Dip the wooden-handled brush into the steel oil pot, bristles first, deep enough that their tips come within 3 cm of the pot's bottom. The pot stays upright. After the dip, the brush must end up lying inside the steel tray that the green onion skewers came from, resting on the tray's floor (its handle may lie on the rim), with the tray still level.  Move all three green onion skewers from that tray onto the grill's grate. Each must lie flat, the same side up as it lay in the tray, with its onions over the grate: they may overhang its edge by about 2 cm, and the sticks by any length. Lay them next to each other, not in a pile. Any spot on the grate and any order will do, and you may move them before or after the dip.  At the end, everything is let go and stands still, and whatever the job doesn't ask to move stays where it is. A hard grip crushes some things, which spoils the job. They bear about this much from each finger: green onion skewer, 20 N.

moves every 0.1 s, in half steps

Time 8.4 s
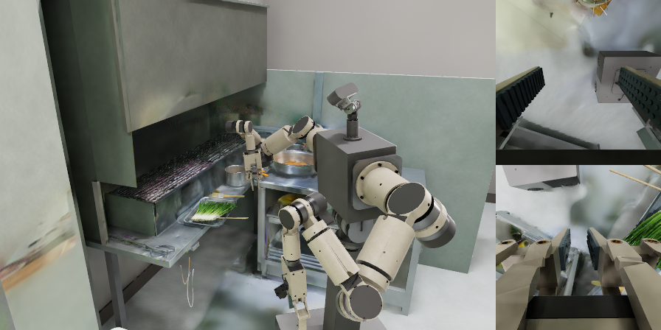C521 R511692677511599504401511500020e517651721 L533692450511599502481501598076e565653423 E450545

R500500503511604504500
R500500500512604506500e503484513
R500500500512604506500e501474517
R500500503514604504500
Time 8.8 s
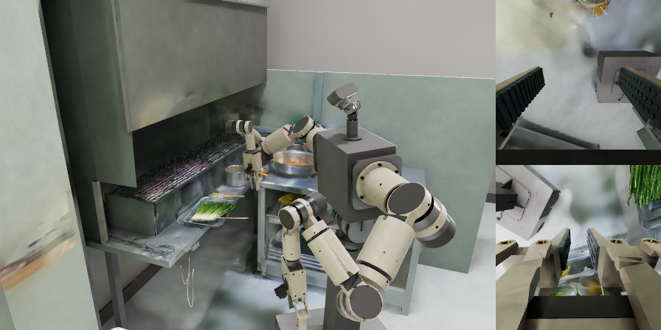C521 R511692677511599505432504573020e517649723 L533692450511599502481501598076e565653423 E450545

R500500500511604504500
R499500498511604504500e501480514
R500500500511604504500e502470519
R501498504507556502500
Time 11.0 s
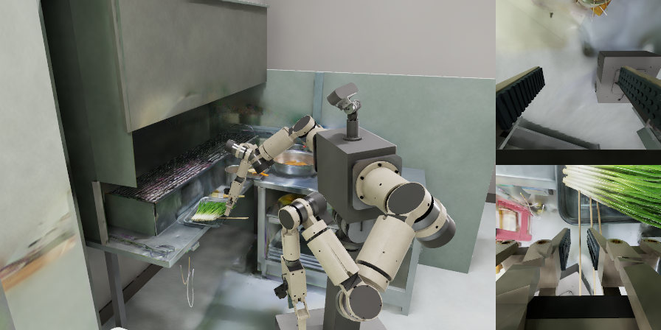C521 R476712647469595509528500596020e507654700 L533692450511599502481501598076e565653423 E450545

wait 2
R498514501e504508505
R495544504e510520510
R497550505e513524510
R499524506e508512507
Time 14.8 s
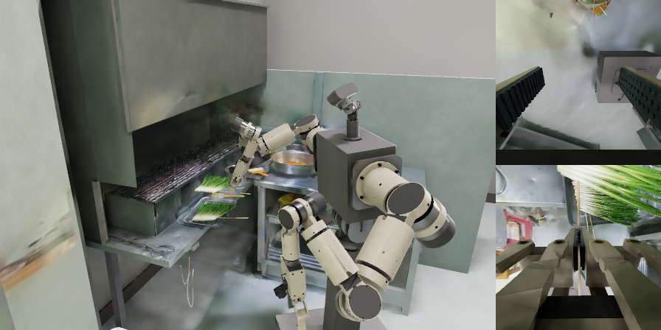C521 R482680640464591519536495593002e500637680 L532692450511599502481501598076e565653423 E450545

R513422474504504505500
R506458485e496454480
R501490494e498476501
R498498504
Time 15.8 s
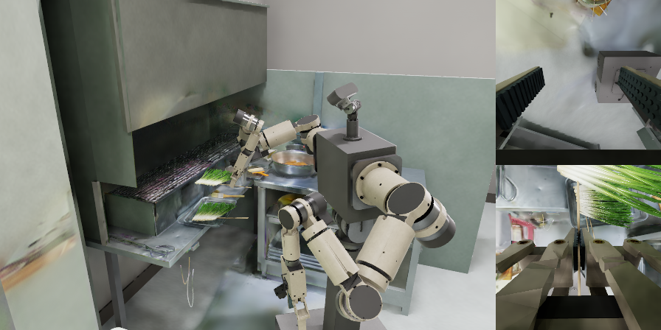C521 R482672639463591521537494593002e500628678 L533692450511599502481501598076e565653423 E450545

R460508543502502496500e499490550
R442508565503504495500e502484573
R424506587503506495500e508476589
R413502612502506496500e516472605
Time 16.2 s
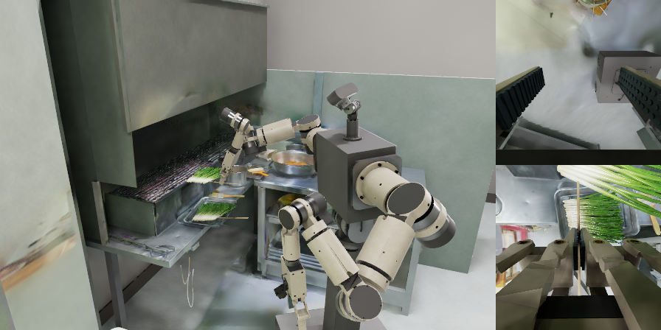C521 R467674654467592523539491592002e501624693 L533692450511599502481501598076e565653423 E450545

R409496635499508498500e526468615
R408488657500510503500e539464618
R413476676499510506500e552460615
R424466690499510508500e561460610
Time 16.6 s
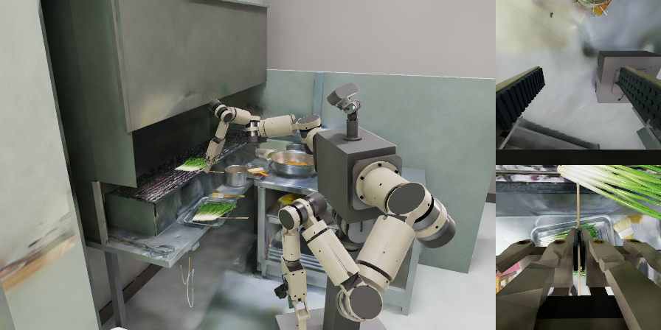C521 R448670688466591524544493590002e510617718 L533692450511599502481501598076e565653423 E450545

R439458698502512512500e568462600
R456454694504512515500e569466586
R473452681504510515500e569470573
R489456655504508512500e561476556
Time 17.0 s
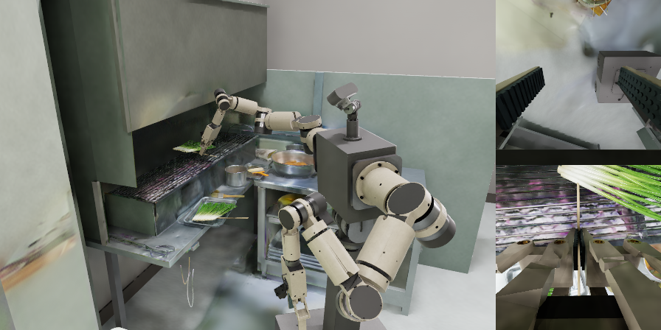C521 R439661727458586529550495586002e523610735 L533692450511599502481501598076e565653423 E450545

R497464618505508509500e546482538
R503478570504504505500e526488520
R503492526e511496507
R501500504
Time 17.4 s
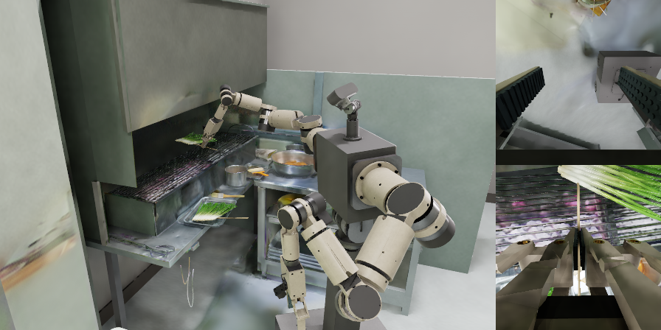C521 R440657740457584531552495585002e530608740 L532692450511599501482501598076e564653423 E450545

R500500500
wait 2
R503520507497498497500e505504506
R517566525495488491500e525510521
R537604545495480484500e546512537
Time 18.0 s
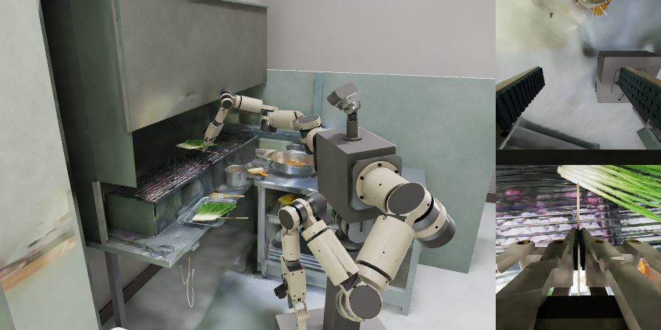C521 R441666743458587526546495589002e533609743 L533692450511599502481501598076e565653423 E450545

R550612562495482484500e554506538
R547588565496488488500e551496531
R535552549499494493500e534492516
R516520520e513496507
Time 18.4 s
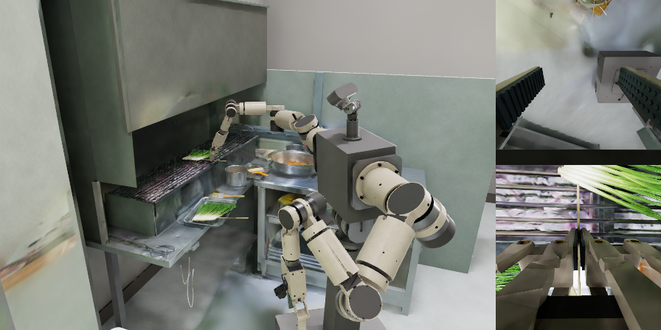C521 R449682753463590521538495592002e542609748 L532692450511599502481501598076e565653423 E450545

R505504503
hold
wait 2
R500500500500500500518
R500500500500500500518
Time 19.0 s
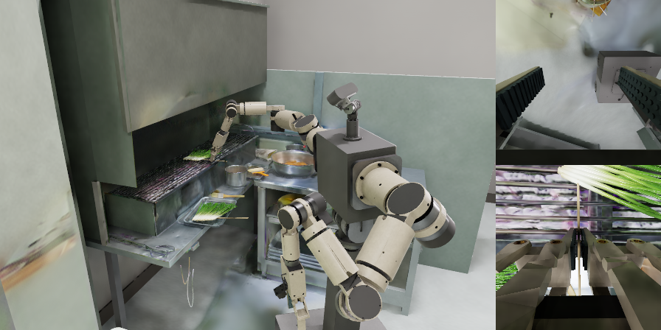C521 R450682754463591521538494592011e542609748 L532692450511599502481501598076e564653423 E450545

R500500500500500500513
hold
hold
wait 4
R498478494
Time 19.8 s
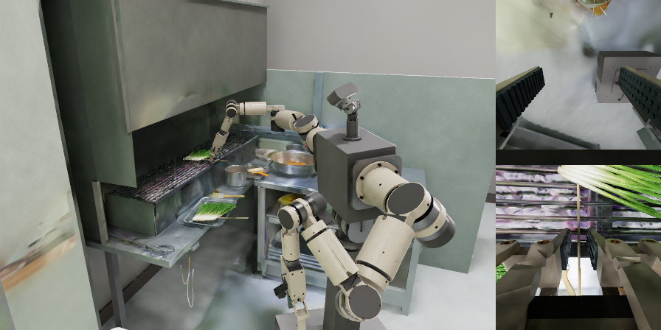C521 R450681754463591521538494592018e542609748 L532692450511599502481501598076e564653423 E450545

R497456490
R506448469
R521448450
R522458454
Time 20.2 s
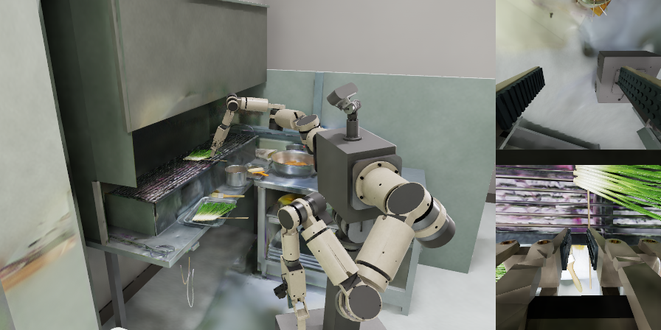C521 R453671746463591521538494592018e542607748 L532692450511599502481501598076e564653423 E450545

R518466462
R511482478
R501496494
hold
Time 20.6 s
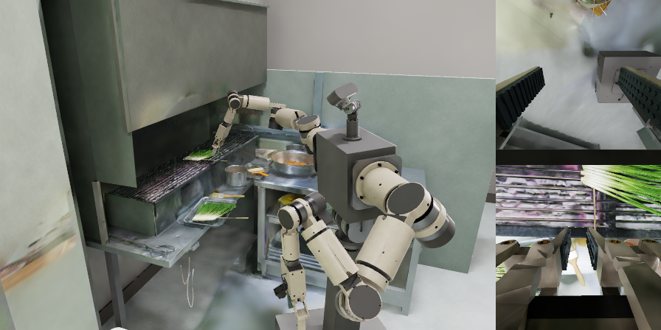C521 R455668743463591521538494592018e542607748 L532692450511599502481501598076e564653423 E450545

hold
R500510487502498499500e493504498
R499538452504494492500e469518487
R503574408507490487500e439540472
R508600370510488484500e418560456
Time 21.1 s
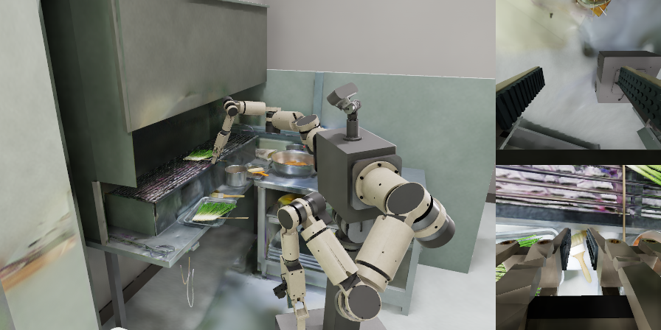C521 R456679729468592523534488593018e534613743 L532692451511599501482501598076e564653423 E450545

R516614342510484484500e407580439
R528616322507482489500e410600424
R539610311502486496500e421614412
R550594308495488504500e436618402
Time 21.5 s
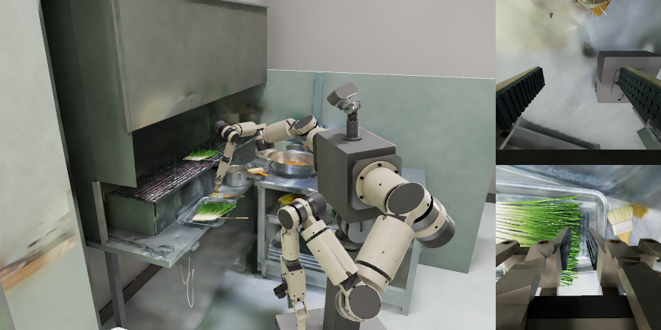C521 R462702691471592524523482596018e517634727 L532692450511599501481501598076e564653423 E450545

R559576313488492507500e458616400
R562556329483498508500e476608404
R558536355481500508500e490590415
R547520393479502506500e501566438
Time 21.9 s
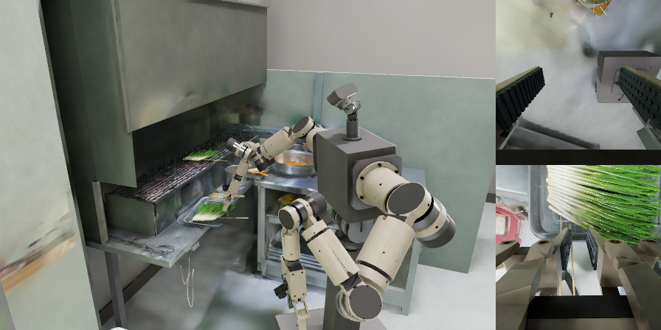C521 R474713658464593513523496597018e511654709 L533692450511599502481501598076e565653423 E450545

R529510438487504503500e504538463
R512504477e500514484
R502500496
hold
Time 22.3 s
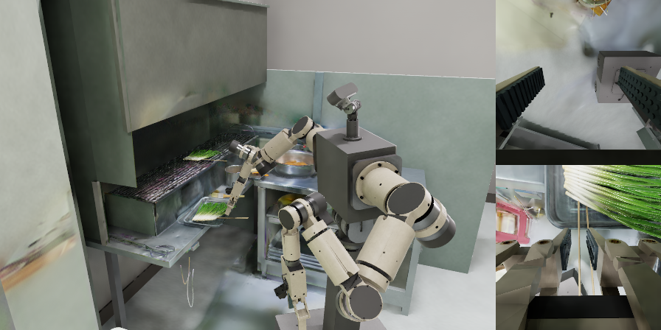C521 R476714653464593510524499597018e511659705 L533692450511599502481501598076e565653423 E450545

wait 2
R500516500e505508503
R500546500e515522509
R504552502e518526509
R504528502e509514505
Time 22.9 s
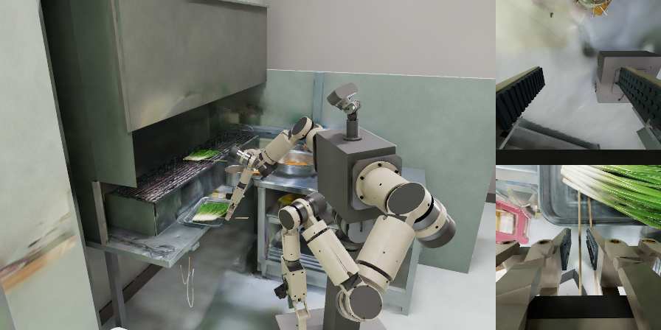C521 R477721652464593509524500597018e513662705 L533692450511599502481501598076e565653423 E450545

R501506502
hold
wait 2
R500500500500498500495
R500500500500498500495
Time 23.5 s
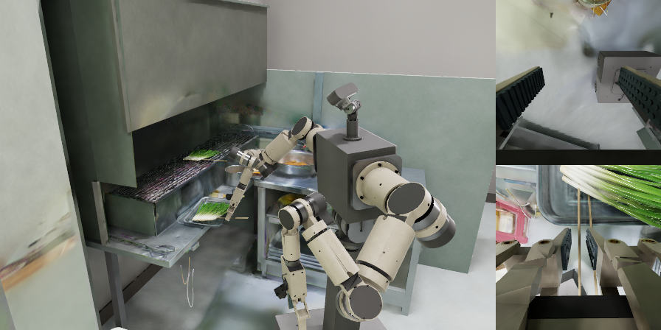C521 R477721653464593509524500597016e513662706 L533692450511599502481501598076e565653423 E450545

R500500500500500500491
R500500500500500500492
R500500500500500500494
R500500500500500500495
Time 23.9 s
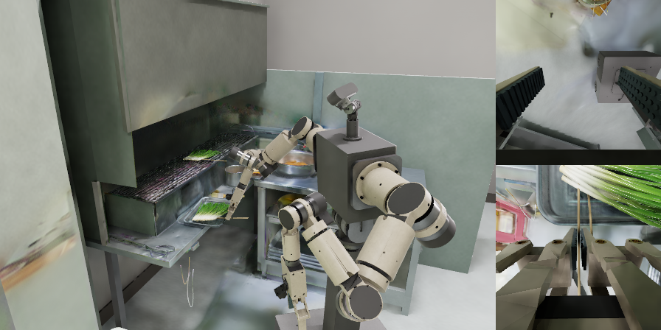C521 R477721653464593509524499597004e513662706 L533692450511599502481501598076e565653423 E450545

hold
hold
hold
hold
R500502500500500500505
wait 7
R502472499
R502446496
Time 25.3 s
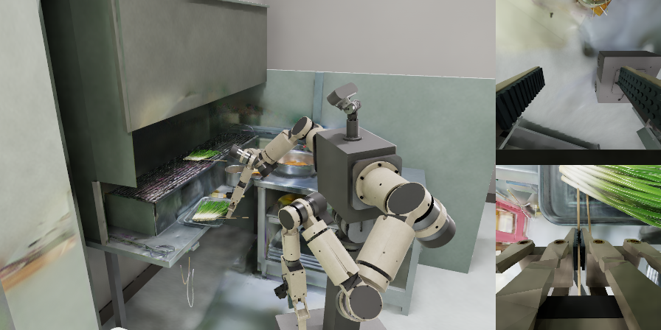C521 R477718653464593510524499597002e512660704 L533692450511599502481501598076e565653423 E450545

R501430473500498503500
R503422456
R503416443500496503500e461448436
R502412436e462440428
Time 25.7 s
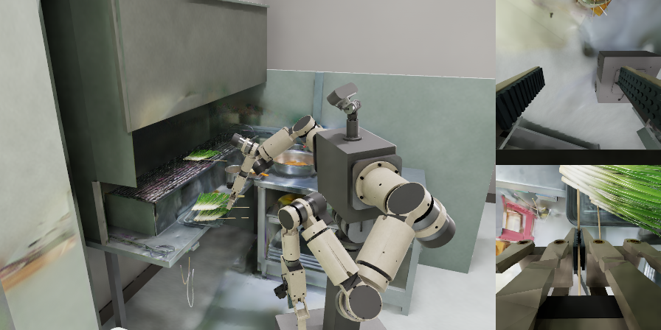C521 R478701643463592509522499597002e505651693 L533692450511599502481501598076e565653423 E450545

R502408436501496502500
R504408435501496502500
R504410435501496504500
R504410435
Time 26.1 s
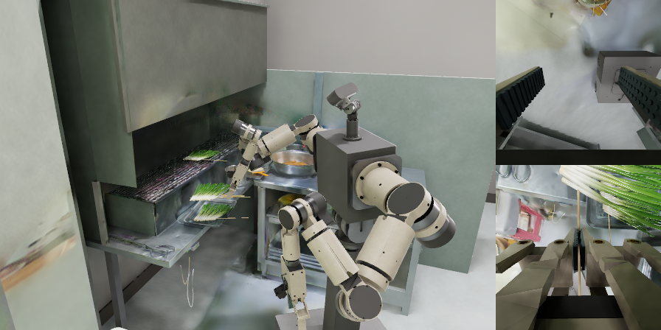C521 R479681630461592510520498598002e501639677 L533692450511599502481501598076e565653423 E450545

R503420443500498503500
R504432451
R501464473
R499490493e499484498
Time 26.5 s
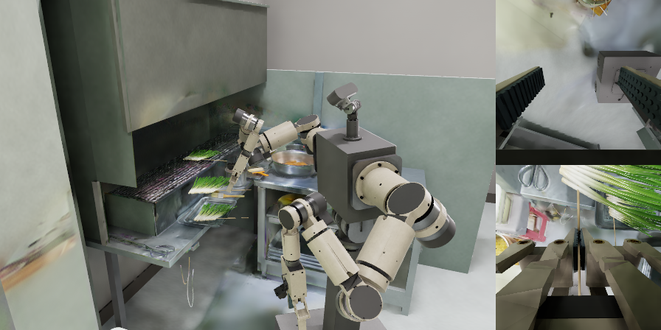C521 R480671622460591509519498598002e500630667 L533692450511599502481501598076e565653423 E450545

Re498490504
hold
hold
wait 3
R487502500e499498506
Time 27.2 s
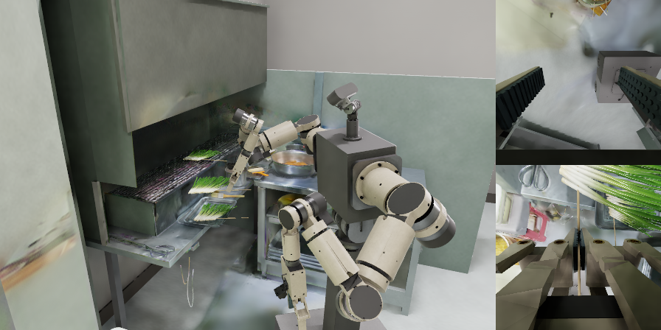C521 R479671622460591509519498598002e500628669 L533692450511599502481501598076e565653423 E450545

R448504503500500503500e498492520
R396504515499500506500e495486538
R354502538499502508500e495482551
R329498569503504513500e498480558
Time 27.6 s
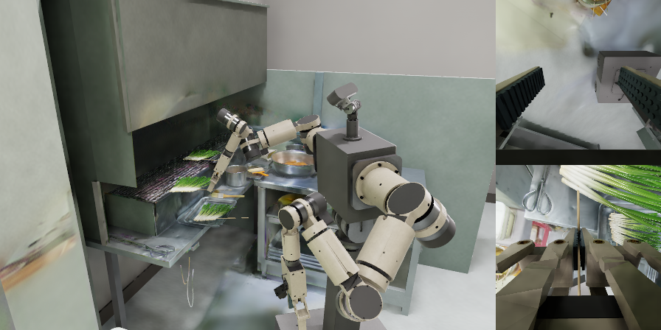C521 R453671627455589509519500598002e499625677 L533692450511599502481501598076e565653423 E450545

R323492596507504518500e500478557
R342488613509502518500e503478554
R379488608510502512500e504482543
R428492573508502507500e503488523
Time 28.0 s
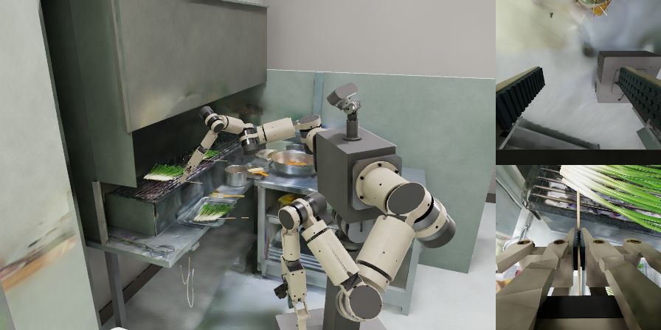C521 R424669648446583515520496598002e499622687 L533692450511599502481501598076e565653423 E450545

R474496529e501496507
R497498505
hold
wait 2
R494508502e499502498
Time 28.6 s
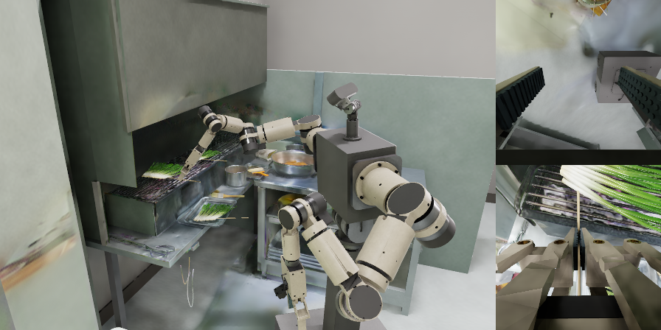C521 R422669650445582516520495598002e500621687 L533692450511599502481501598076e565653423 E450545

R481526505499494493500e499504496
R470546511500488487500e501506492
R469556515499488486500e500508490
R474554516497490487500e500508490
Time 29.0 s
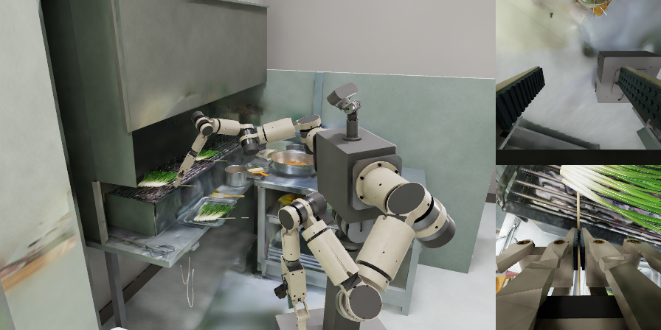C521 R415679653451587511512494599002e500623686 L533692450511599502481501598076e565653423 E450545

R485538510498494491500e501504494
R494516505e500502497
hold
hold
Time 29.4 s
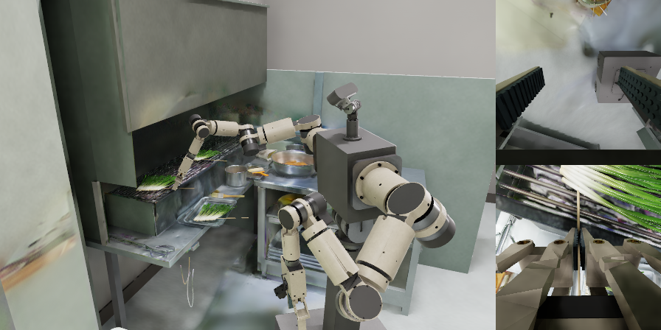C521 R414682654454588510510494599002e500623685 L533692450511599502481501598076e565653423 E450545

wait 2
R502500499500498500518
R502500499500498500518
R500500500500500500513
hold
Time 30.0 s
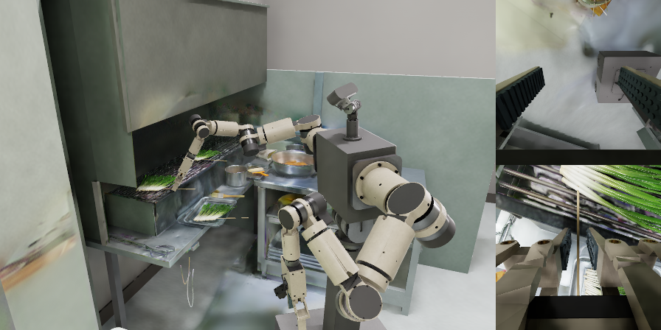C521 R414682654454588510509494599018e500623685 L533692450511599502481501598076e565653423 E450545

hold
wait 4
R510474502
R521448506
R545440515
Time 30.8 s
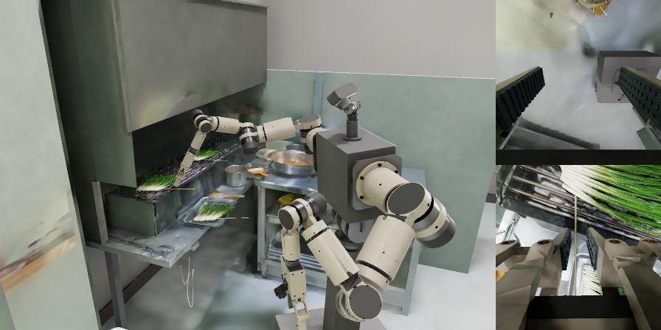C521 R418675655454588509509494599018e500621688 L533692450511599502481501598076e565653423 E450545

R569440519
R574442522e512480562
R574444522e514474556
R564452523
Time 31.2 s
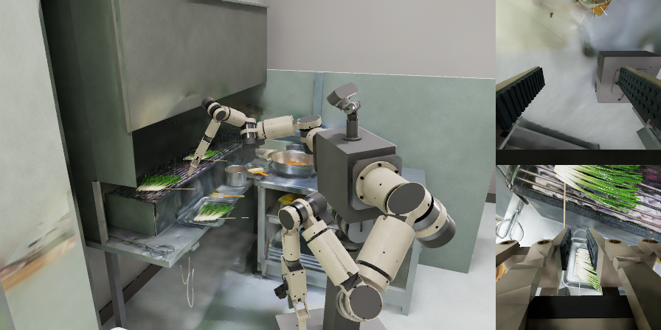C521 R434663659454588509509494599018e502617700 L533692450511599502481501598076e565653423 E450545

R555458517
R528478509
R504494502
hold
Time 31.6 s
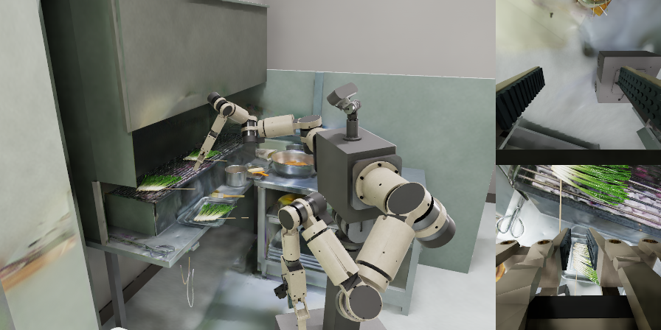C521 R440659660454588509509494599018e503617703 L533692450511599502481501598076e565653423 E450545

hold
R503514500e500510503
R513554500502504499500e499532508
R531602500503508497500e500560513
R553636498502508496500e506584521
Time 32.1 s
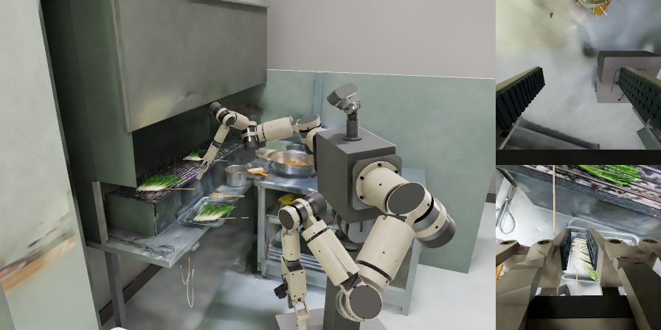C521 R444674660455588512513493599018e504625705 L533692450511599502481501598076e565653423 E450545

R577658494498506494500e513596526
R602662492495504491500e523600528
R618650490494504489500e530594527
R619626489493504488500e532578523
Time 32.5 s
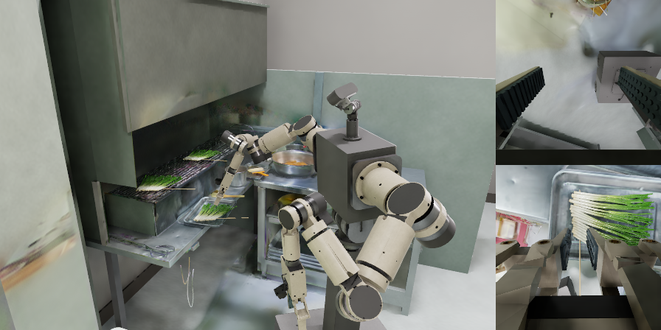C521 R466706658461591510517497598018e508644711 L533692450511599502481501598076e565653423 E450545

R602592490491502489500e528558521
R566552493494500492500e520536515
R527518499e508514507
R506504501
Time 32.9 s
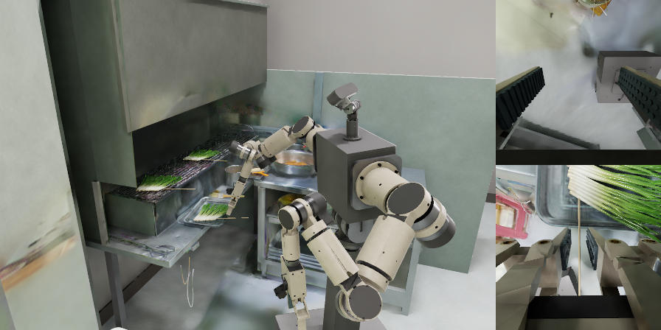C521 R478716657465593507518499598018e512652713 L532692450511599502481501598076e565653423 E450545

hold
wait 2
R497516500e504508502
R498546501e511522504
R501552502e514526504
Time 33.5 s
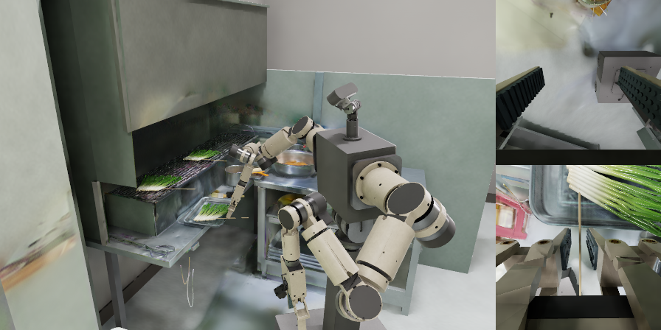C521 R477722657465593507518500598018e513654713 L532692450511599502481501598076e565653423 E450545

R504528502e507514502
R503506500
hold
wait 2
R500500500500500500495
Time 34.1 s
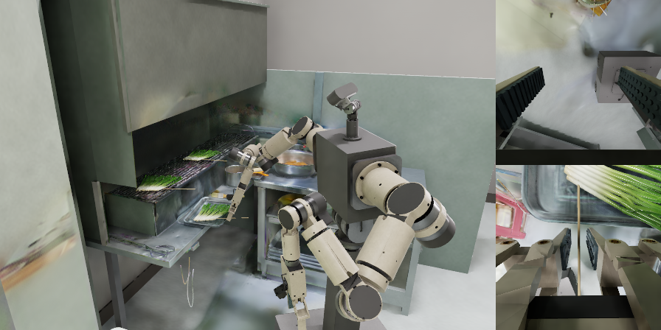C521 R478724657465593507518499598018e513655714 L532692450511599502481501598076e565653423 E450545

R500500500500500500495
R500500500500500500491
R500500500500500500492
R500500500500500500494
